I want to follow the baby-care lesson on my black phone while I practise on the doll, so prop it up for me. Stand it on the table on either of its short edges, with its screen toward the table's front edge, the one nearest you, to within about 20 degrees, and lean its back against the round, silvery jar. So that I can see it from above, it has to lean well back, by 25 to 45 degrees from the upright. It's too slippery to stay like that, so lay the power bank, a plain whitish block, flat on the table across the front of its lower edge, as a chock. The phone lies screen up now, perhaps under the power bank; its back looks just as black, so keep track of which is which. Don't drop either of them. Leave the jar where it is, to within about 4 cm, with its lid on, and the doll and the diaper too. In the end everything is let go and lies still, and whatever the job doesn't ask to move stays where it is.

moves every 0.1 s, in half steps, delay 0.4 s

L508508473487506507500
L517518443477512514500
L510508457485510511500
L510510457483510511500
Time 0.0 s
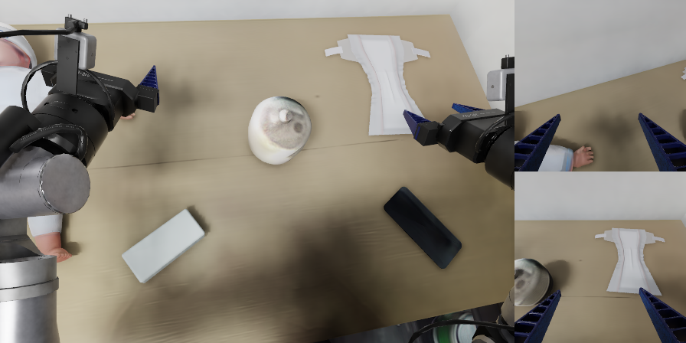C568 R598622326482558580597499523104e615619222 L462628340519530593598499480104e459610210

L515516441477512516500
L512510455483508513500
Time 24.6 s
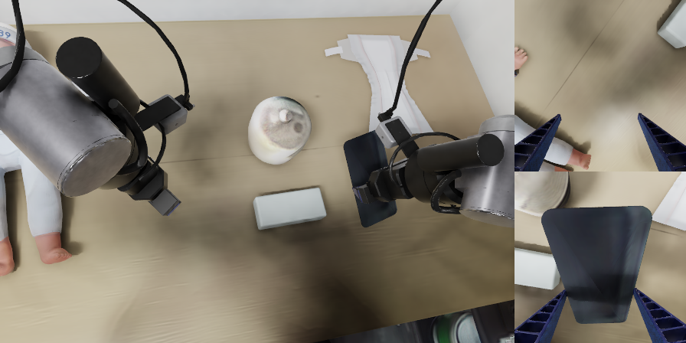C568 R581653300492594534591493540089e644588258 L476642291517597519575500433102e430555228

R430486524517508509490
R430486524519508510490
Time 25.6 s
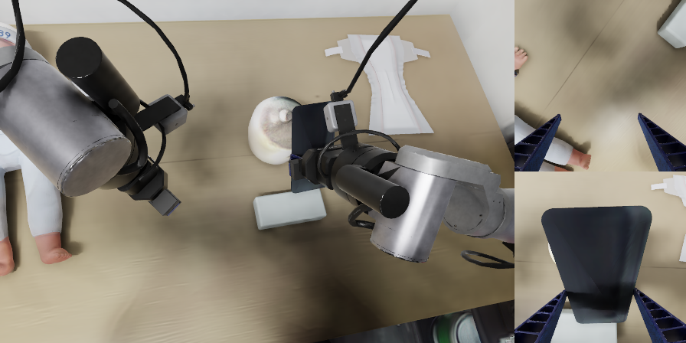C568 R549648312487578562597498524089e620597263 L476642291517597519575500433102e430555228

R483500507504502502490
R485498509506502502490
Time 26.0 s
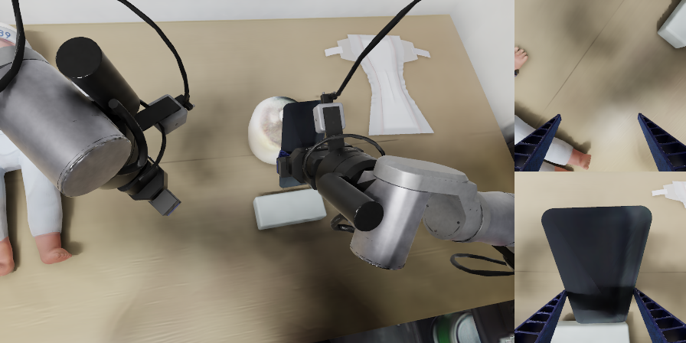C568 R545649313487574566598499521089e617598263 L476642291517597519575500433102e430555228

R485500507506502502490
R490498505
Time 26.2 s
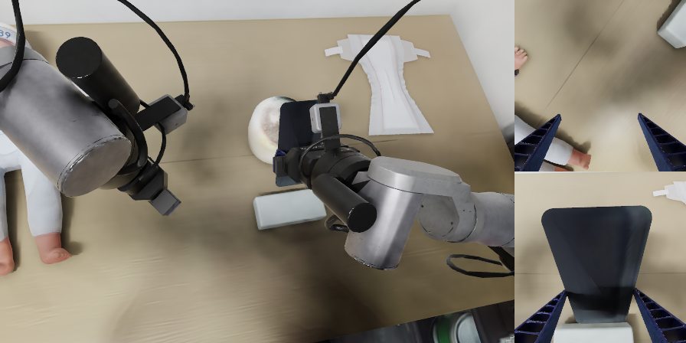C568 R543650314487573567598499520089e615598263 L476642291517597519575500433102e430555228

R494498502
R498498502
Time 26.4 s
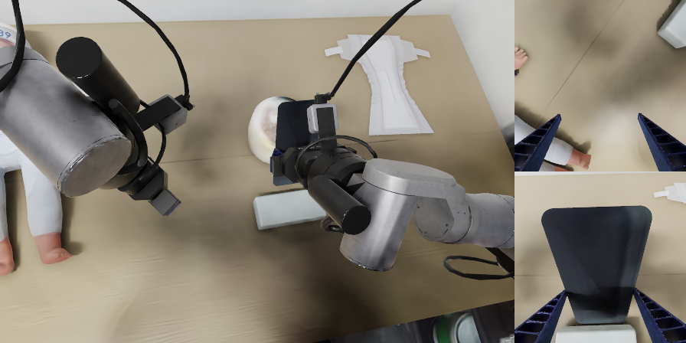C568 R542650314487573567598500520089e614599263 L476642291517597519575500433102e430555228

R498496502
hold
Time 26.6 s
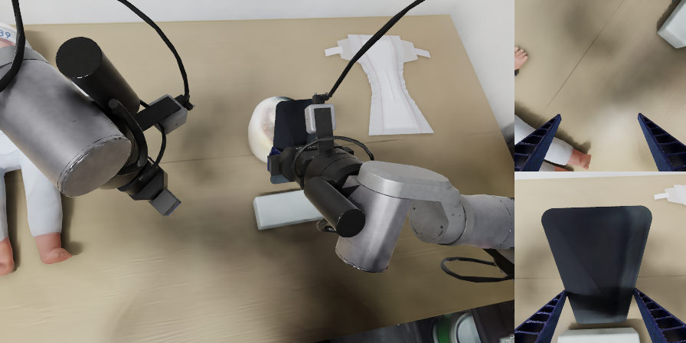C568 R541650315487571569598500519089e613599263 L476642291517597519575500433102e430555228

hold
R498516496
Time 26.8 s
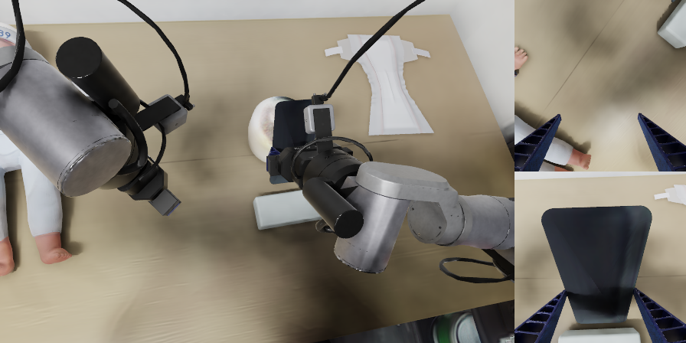C568 R541650315487571569598500519089e613599263 L476642291517597519575500433102e430555228

R499530490498498500490
R503538484
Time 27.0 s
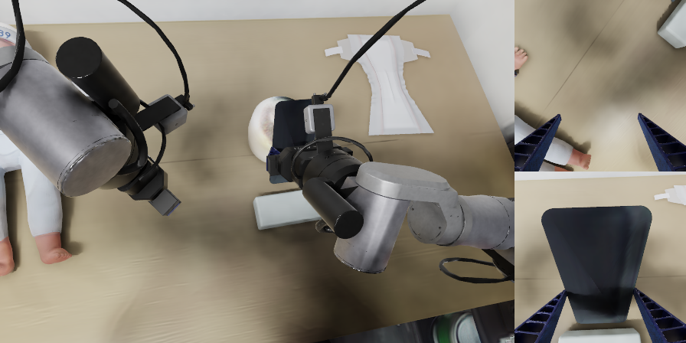C568 R541650315487571569598500519089e613599263 L476642291517597519575500433102e430555228

R505530490
R505524492
R502518494
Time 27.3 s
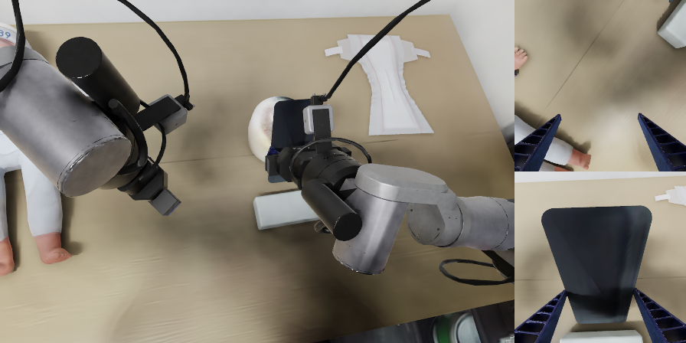C568 R540652315486571569598500519089e613600262 L476642291517597519575500433102e430555228

R502516494
R502514496
